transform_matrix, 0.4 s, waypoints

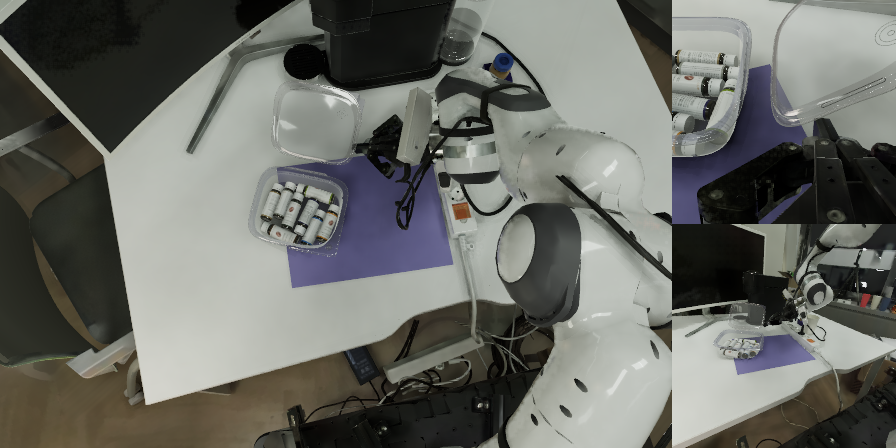R 642 2 77, 36 76 -54, 90 -43 -1, 0. Camera 182 156 1163, 28 -6 -96, -22 -97 0
matrix: 0.237 0.903 0.359 0.642 0.481 -0.430 0.764 0.002 0.844 -0.008 -0.536 0.077; gripper: 0.000

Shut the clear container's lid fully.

matrix: 0.223 0.905 0.362 0.641 0.482 -0.425 0.766 0.003 0.847 0.004 -0.531 0.074
